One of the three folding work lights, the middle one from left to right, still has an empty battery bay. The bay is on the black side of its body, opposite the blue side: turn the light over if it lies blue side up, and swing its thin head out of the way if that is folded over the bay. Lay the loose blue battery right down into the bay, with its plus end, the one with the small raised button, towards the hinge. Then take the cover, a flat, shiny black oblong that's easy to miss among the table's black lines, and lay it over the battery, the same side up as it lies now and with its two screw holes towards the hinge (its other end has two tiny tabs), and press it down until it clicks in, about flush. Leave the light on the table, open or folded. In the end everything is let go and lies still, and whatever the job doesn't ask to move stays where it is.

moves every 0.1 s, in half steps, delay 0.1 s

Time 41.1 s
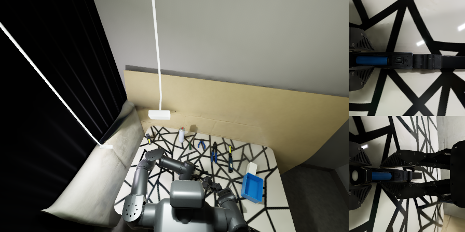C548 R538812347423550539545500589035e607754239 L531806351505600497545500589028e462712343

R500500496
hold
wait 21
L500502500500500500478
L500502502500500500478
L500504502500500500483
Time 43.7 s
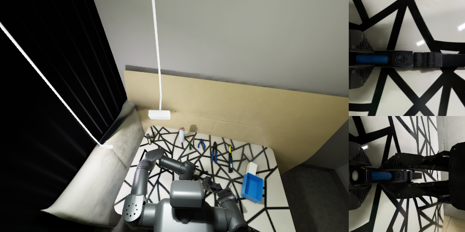C548 R538812347423550539545500589035e607753239 L531807351505600497545500589009e462712343

L500504502
L500504502
L500504500
L500502500500500500505
L500502500500500500505
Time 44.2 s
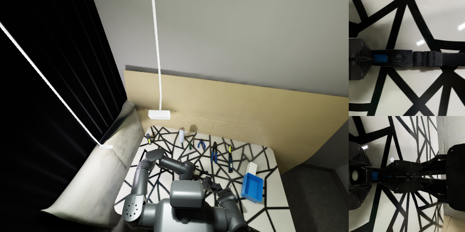C548 R538812347423550539545500589035e607753239 L531807351505600497545500589001e462712343

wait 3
L500502500
L500504500
L500504500
L500504500
hold
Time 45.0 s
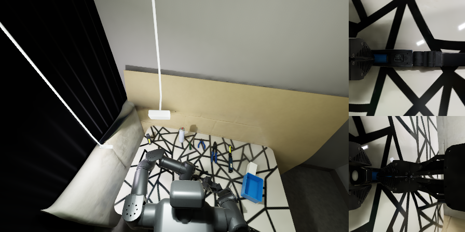C548 R538812347423550539545500589035e607753239 L531808351505600497545500589001e462713343

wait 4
L498502496
L498502496
L497502494
L497502492
L495502492
L495502492
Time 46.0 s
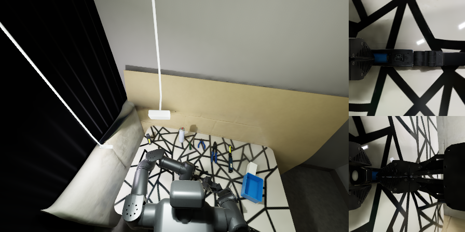C548 R538812347423550539545500589035e607753239 L532808351506600498545499589001e462713343

L493502493
L495502492
L495502492
L495502492
L495502492
L495502492
L495502494
L495502494
L495502494
L495502494
L495502492492500503500
